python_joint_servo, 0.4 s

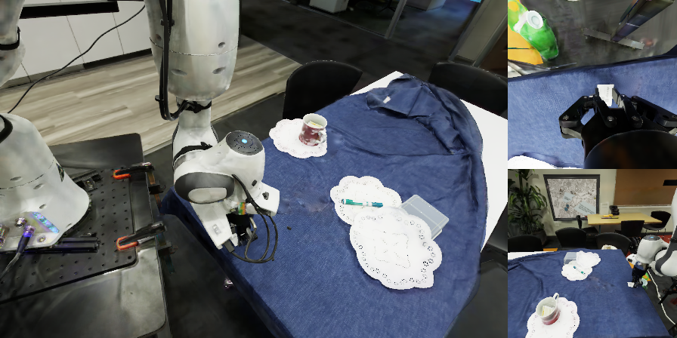R joints -19 40 -1 -143 -10 183 -22, 400 -127 14, 0 0 -100, -20 98 0, 37. Camera 249 -473 677, 31 62 -72, 93 -37 9
arm.servo_j([-0.331, 0.698, -0.016, -2.492, -0.183, 3.194, -0.380])
arm.gripper.move(0.037)

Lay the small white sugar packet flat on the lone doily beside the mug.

arm.servo_j([-0.245, 0.581, 0.019, -2.482, -0.112, 3.068, -0.300])
arm.gripper.move(0.000)
